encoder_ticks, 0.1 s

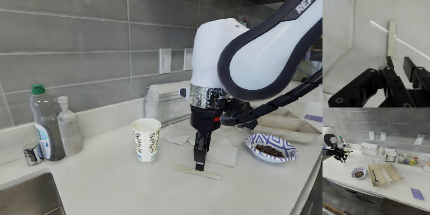R joints 11 6 8 -140 0 146 -11, 450 163 40, -2 1 -100, -51 86 2, 24. Camera 230 488 345, 72 -59 -36, -63 -78 2
2171,2112,2145,450,2045,3706,1920,24

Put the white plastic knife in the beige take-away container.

2176,2150,2139,461,2013,3743,1941,24
